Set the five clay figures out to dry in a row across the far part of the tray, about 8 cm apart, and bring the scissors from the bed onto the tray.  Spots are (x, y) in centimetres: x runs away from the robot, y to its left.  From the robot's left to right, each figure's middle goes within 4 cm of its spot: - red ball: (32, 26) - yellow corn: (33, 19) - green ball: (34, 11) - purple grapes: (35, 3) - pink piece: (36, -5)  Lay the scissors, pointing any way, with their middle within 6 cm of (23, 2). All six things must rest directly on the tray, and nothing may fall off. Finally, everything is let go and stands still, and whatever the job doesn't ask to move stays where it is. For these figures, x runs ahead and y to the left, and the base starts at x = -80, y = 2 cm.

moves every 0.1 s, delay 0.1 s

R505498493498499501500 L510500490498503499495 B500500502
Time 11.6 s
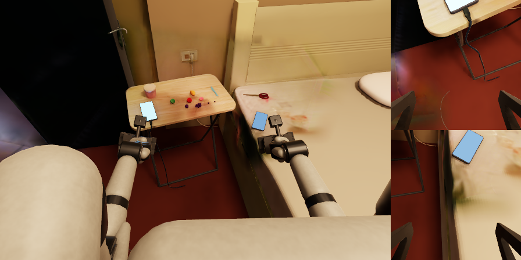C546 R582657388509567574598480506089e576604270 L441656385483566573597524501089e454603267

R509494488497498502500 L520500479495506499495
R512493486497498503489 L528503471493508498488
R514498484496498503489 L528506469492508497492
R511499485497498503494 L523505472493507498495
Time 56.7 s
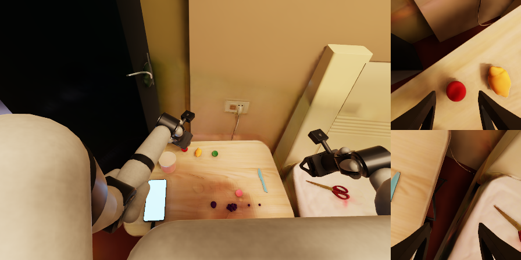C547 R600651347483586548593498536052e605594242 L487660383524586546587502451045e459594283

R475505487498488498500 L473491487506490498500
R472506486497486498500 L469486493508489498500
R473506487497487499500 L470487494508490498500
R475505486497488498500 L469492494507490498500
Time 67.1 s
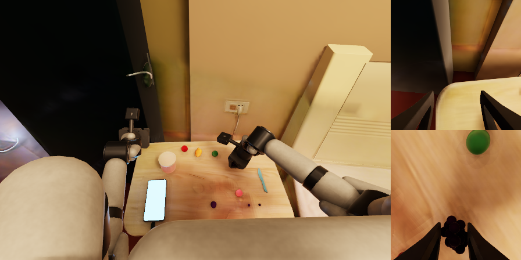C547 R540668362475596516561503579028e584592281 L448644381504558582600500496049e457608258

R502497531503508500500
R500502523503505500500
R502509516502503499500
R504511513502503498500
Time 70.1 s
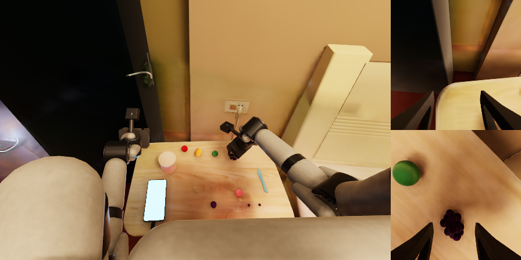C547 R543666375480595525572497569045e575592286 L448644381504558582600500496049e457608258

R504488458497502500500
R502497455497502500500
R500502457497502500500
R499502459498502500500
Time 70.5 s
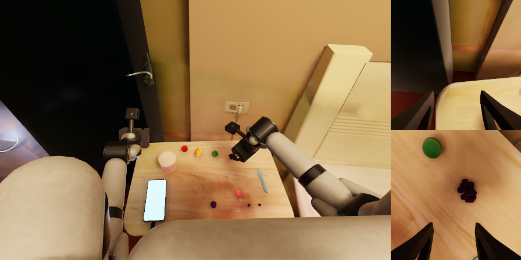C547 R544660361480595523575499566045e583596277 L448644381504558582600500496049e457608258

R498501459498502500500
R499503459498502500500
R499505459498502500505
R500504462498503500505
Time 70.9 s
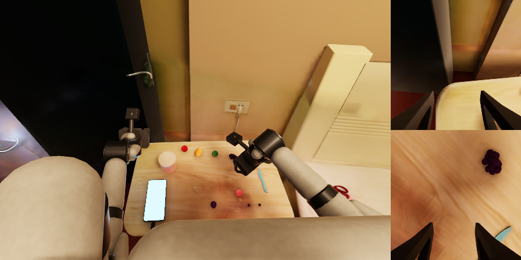C547 R544659347481595524577499564046e586600266 L448644381504558582600500496049e457608258

R499504466498502500500
R500503475
R500506481499501500500
R500509485499502500500
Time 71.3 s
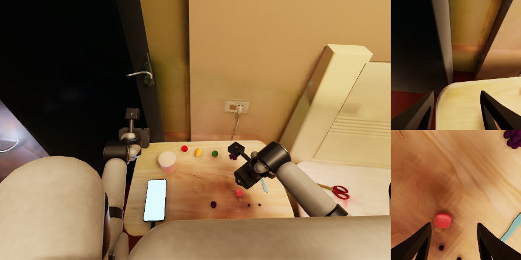C547 R544660337482596523578500563049e587603258 L448644381504558582600500496049e457608258

R498510486
R498508489
R499505492500501500500
R499505493
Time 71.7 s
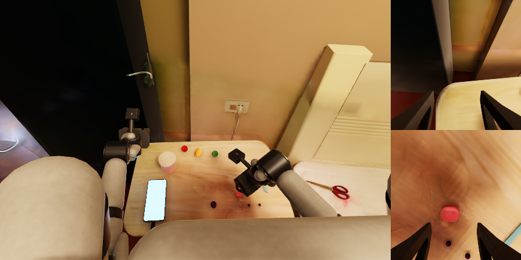C547 R544663333482596522579501561049e587604254 L448644381504558582600500496049e457608258

R499505493e503499495
R498505493501501500500e503499495
R498504494
R500503495
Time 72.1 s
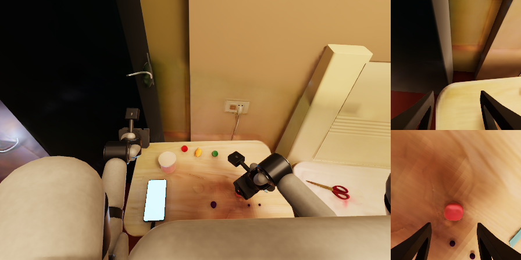C547 R544665331483596523580499560049e587604252 L448644381504558582600500496049e457608258

R498502497
R498501498
R499501498
R499501498
hold
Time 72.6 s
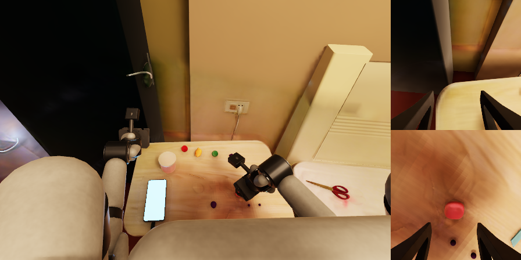C547 R543665330483596523580500560049e587605252 L448644381504558582600500496049e457608258

hold
hold
R498511501
R497522503
R498525502
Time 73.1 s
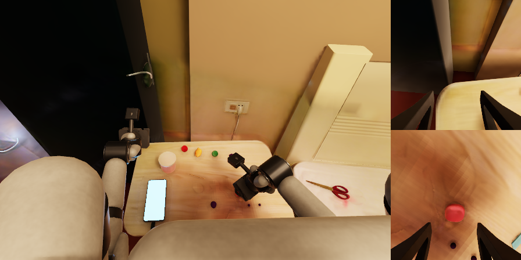C547 R543669331482596523580500560049e586605251 L448644381504558582600500496049e457608258

R497517504
R496511504
R497508503
R497505503
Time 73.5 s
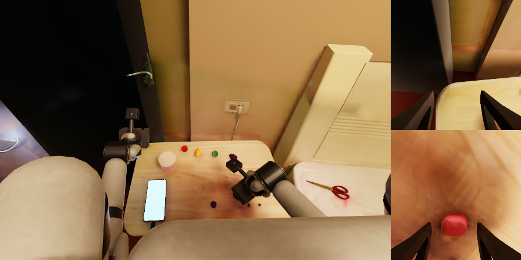C547 R542675332482596523580501560049e584606252 L448644381504558582600500496049e457608258

R498504503
R498502502500499499494
R499500502500499499494
R499499502500499500488
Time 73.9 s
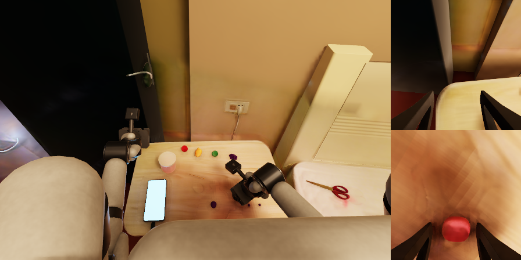C547 R542676331482596522580501560043e584606252 L448644381504558582600500496049e457608258

R500499503501500500488
R500499502501500499488
R499499501500500499488
R499500500500500500488
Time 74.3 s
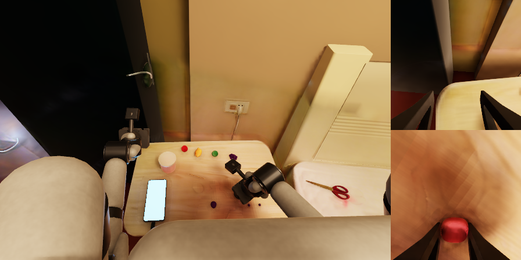C547 R542676332482596523580501560024e583606252 L448644381504558582600500496049e457608258

R500500501500500500488
R501500500500500500494
R500500500500500500494
R500493501500500500494
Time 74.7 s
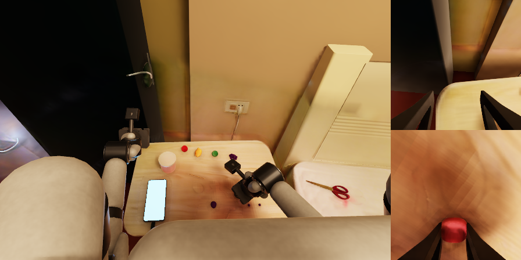C547 R542676332482596522580501560024e583606252 L448644381504558582600500496049e457608258

R500487501500500500504
R500478500
R500472501
R499482500
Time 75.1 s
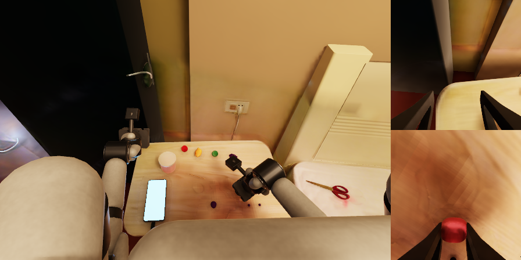C547 R542669332484596523581499559024e584606253 L448644381504558582600500496050e457608258

R499494499
R498501496
R498501496
R498501496e504498502
R498502496
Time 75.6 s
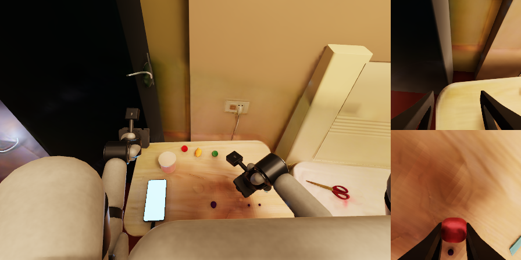C547 R541667332482596523580501560024e585605253 L448644381504558582600500496050e457608258

hold
R501499501
hold
hold
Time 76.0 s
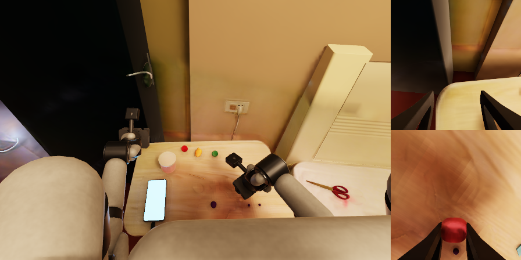C547 R541667332482596522580501560024e586605254 L448644381504558582600500496050e457608258

R507496513500503500500
R513492525500506500500
R518491535500509500500
R515492537501509501500
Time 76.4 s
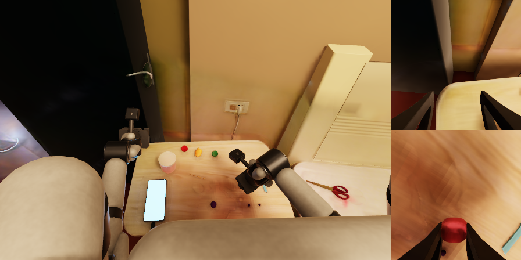C547 R547665340486596525584498554024e585604258 L448644381504558582600500496050e457608258

R512497531500508502500
R512499530500508502500
R513499532500508502500
R514498536500508502500
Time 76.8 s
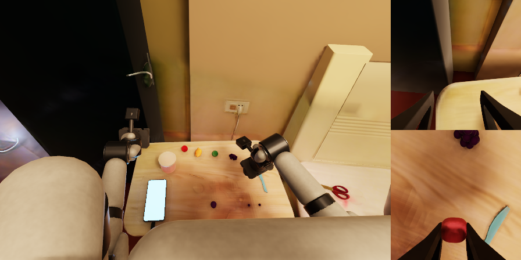C547 R553666352489596525590498544024e581603266 L448644381504558582600500496050e457608258

R507497524501505502500
R507498524501505502500
R509502527500507501500e493490523
R515504530500508501500
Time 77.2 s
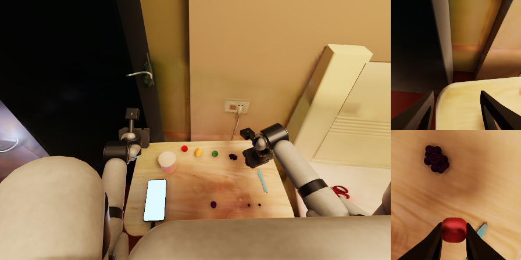C547 R557668361490596525593500537024e577601274 L448644381504558582600500496050e457608258

R510497527502506501500
R505504517501503501500
R501511511501502501500
R504514507
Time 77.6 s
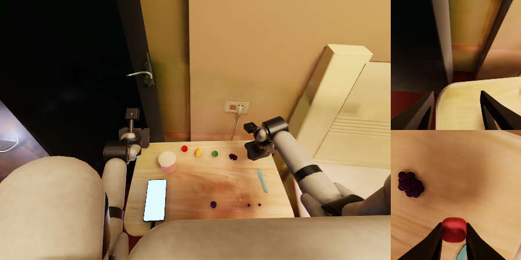C547 R560669369491596527595500532024e575598281 L448644381504558582600500496050e457608258

R503510506500502500500
R502505508
R501504508
R502505506501502501500
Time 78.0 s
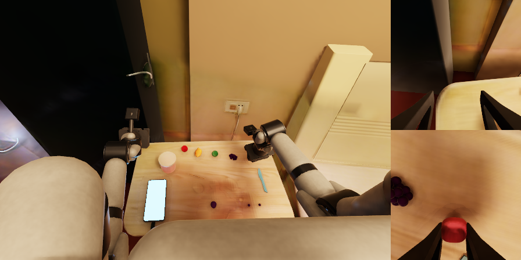C547 R561673371492596527595499531024e573597283 L448644381504558582600500496050e457608258

R503505505
R502505505
R501503505
R501501504
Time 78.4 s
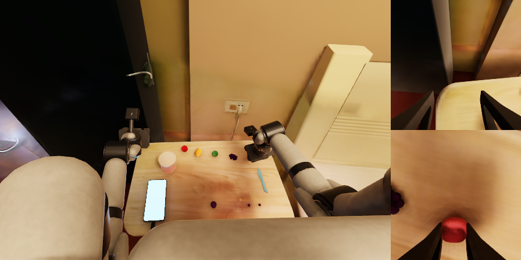C547 R562675372492596527596500529024e572596285 L448644381504558582600500496050e457608258

R501499502
hold
hold
hold
hold
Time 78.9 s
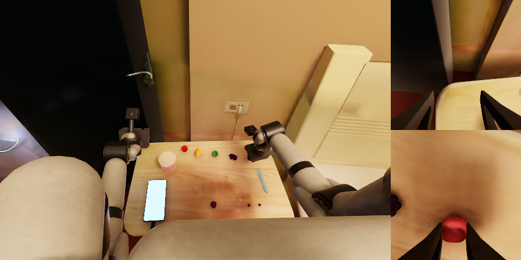C547 R562675373492596527596499529024e572596285 L448644381504558582600500496050e457608258

hold
hold
R499501500500501500522
R499501500500501500522
R499500500500500500516
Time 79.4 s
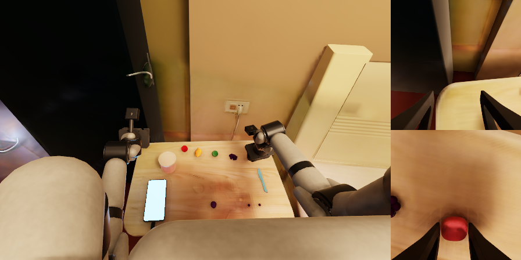C547 R562675373492596528596500528043e571596285 L448644381504558582600500496050e457608258

hold
hold
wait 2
R502488496
R504476493
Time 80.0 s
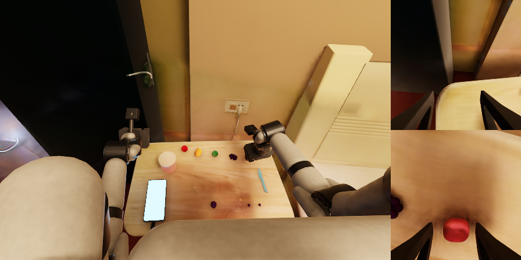C547 R562674373492596528596500528045e573595285 L448644381504558582600500496050e457608258

R516475491498496499500
R526483487496492497500
R531489485495492497500
R534491490496493497500
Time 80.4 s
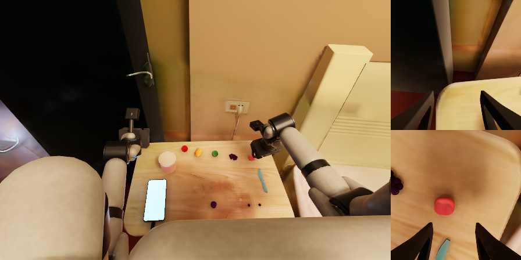C547 R571666368493597523593498535045e582593282 L448644381504558582600500496050e457608258

R534491495497492497500
R537491495497491497500
R526494496498494498500
R527498495497494498500
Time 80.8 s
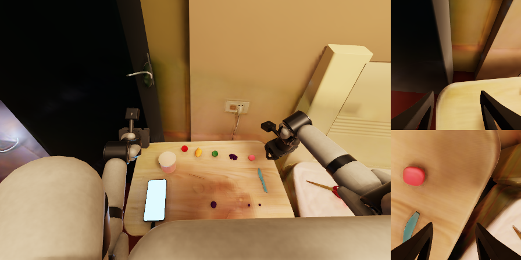C547 R584663367496598519589495545045e592586282 L448644381504558582600500496050e457608258

R527501495496492499500
R536499494496491497500
R531496497498495496500
R528498497498495497500
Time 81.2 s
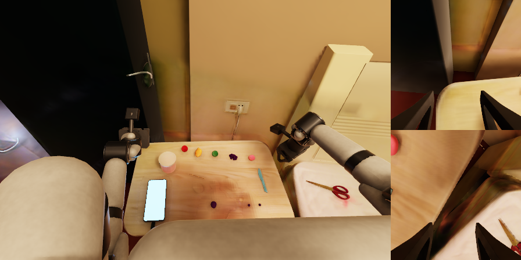C547 R596664364497599514584495553045e598580282 L448644381504558582600500495050e457608258

R528503496497492498500
R536505493496491497500
R530500495497495497500
R526501497498495497500
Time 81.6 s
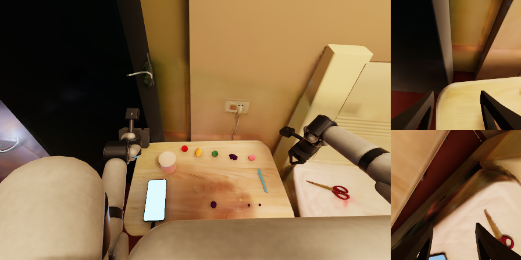C547 R607666362499600510579495561045e601576283 L448644381504558582600500496050e457608258

R528506496497492497500
R534510493496491497500
R522507495497494498500
R520508497497494499505
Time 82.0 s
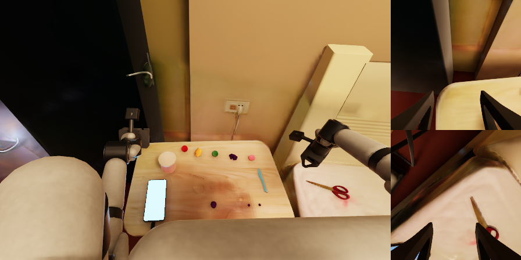C547 R619669360503600505572494569045e601574285 L448644381504558582600500496050e457608258

R523511498497492499505
R531514495497492497500
R518509497498495498500
R516511498497495499500
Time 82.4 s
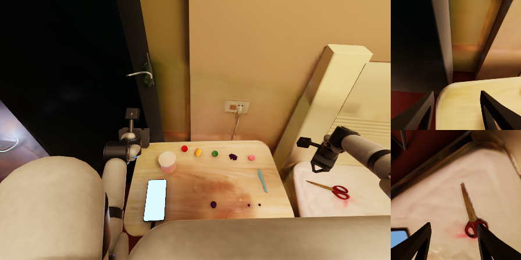C547 R630674357507600501565494576049e597575288 L448644381504558582600500495050e457609258

R516516501497492499500
R516523495496491499500
R507522497497494500500
R509530488496495500500 L498505500
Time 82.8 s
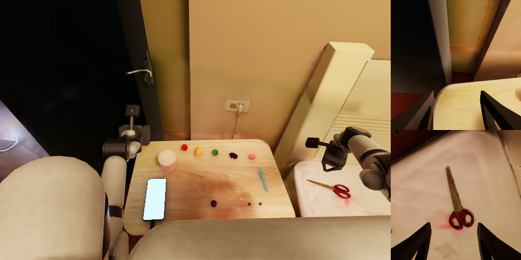C546 R641670360511599501557493582049e594575292 L451639382505557582600499495050e458606258

R505522494497496501500 L498500500
R514523492498495498500e496531499 L499495502
R512517496498496499500e497526502 L499497500
R511522495497496500500 L500498499
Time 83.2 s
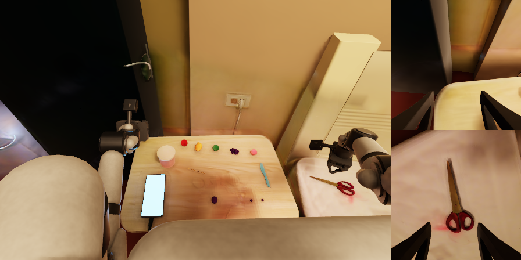C546 R645669357513599498551495586049e593576291 L449632380504557582600499496050e457606258

R507520498497496500500 L500498499
R512521497497495499500 L500498500
R513521497497496499500
R514517498498496498500
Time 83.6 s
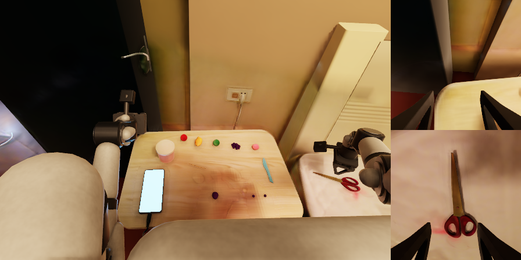C546 R647670356513599495545498589049e593577292 L449625382504558582600499495050e455607261

R510514500498497499500 L500497500
R508512500499497499500 L500496500
R506509501 L501496499
R506508500499498499500 L501495499
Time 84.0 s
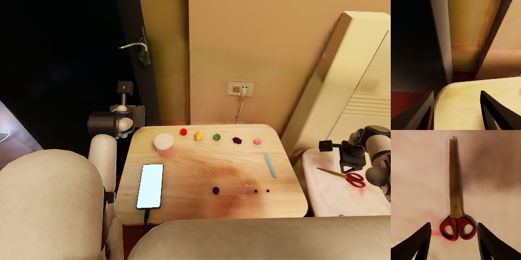C547 R649666354514599494543499590049e594575291 L448617382504557582600500495050e454605263

R506507500 L500495499
R505507500499498499500 L499496500
R504507500499497499500
R503505500
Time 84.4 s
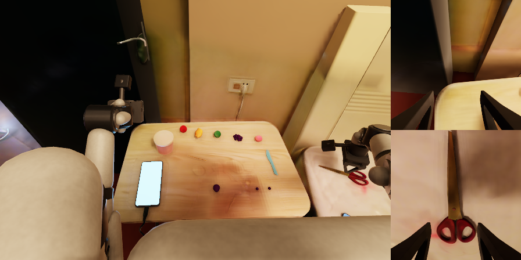C547 R647663354515599493540500592049e591573291 L444610381504558582600500495050e450602264

R502502500 L501497500
L500498500
L500498500
hold
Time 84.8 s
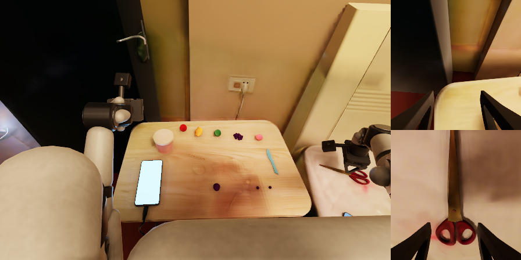C547 R647662354516599493539500592049e591572291 L444608381504557582600500495050e450602264

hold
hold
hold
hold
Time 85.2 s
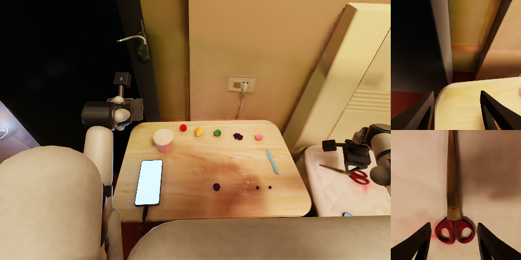C547 R647661354516599493539500592049e592572291 L444608381504558582600500495050e449602265

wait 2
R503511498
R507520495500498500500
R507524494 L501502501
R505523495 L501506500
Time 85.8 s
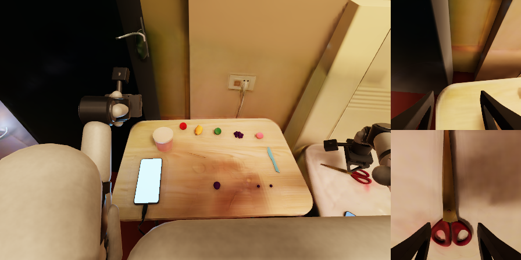C547 R655662353516598493538500593049e598573290 L450605382504557582600500495050e454603267

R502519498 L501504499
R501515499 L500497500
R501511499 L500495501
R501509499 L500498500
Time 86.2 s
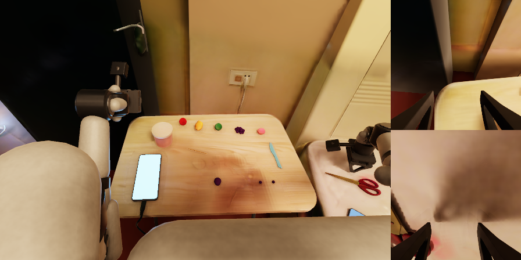C547 R655662354517598493537500593049e598573290 L449602381504557582600500495050e454602268

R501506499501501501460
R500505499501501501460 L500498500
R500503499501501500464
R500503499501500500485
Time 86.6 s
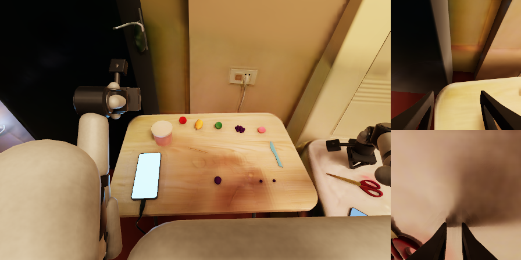C547 R655661354517598494536500593000e598573290 L449600381504558582600500495050e454601268

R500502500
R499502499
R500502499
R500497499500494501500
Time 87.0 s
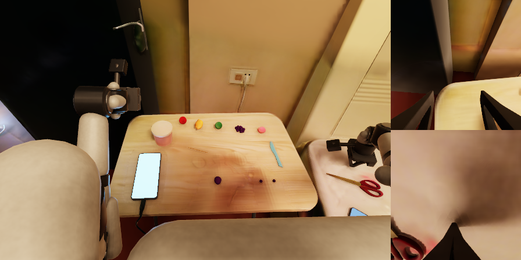C547 R656661353516598494537500593000e599574288 L449600381504558582600500495050e454601268

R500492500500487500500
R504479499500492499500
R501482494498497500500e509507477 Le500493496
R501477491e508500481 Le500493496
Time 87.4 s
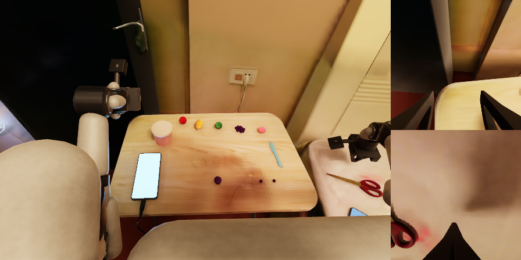C547 R656655355517599498526498597000e602579282 L450600381504557582600499495050e454601268

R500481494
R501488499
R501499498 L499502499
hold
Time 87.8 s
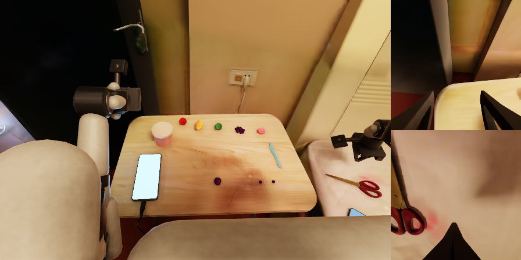C547 R655652354517598496525500597000e603581278 L449600381504557582600500495050e454602268

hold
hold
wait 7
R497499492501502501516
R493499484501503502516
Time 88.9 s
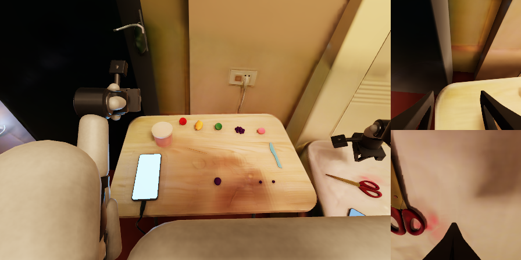C547 R655652353516599497528499596002e603583275 L449601381504557582600500496050e454602268

R490504474500504502537
R489507471499504503526
R491507476499503503515
R492504482500502502513e505505477
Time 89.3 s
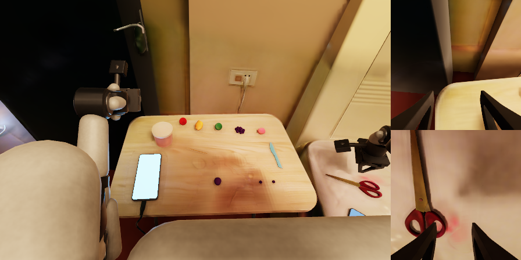C547 R652653344512599496533500594039e603589266 L449601381504557582600500496050e454602268

R493501487501502501512e507502478
R496501486500501500507
R496503488500501501500
R496502489
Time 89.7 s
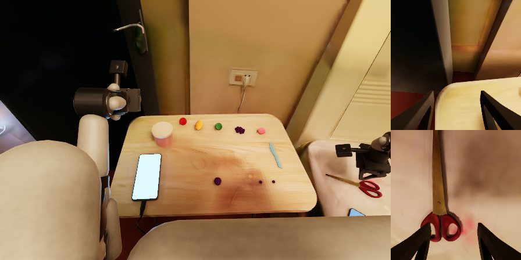C547 R650653340510599497536499593050e605591259 L449601381504557582600500496050e454602268

R496501491500501501500e506497488
R496501492500502501500e508495488
R499500491
R497500494
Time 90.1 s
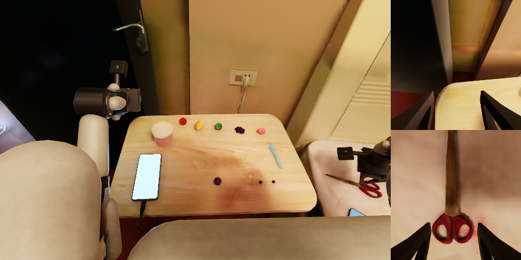C547 R649653336508600497538500592050e606591255 L449601381504557582600500496050e454602268

R497501497
Re504496497
Re504495498
hold
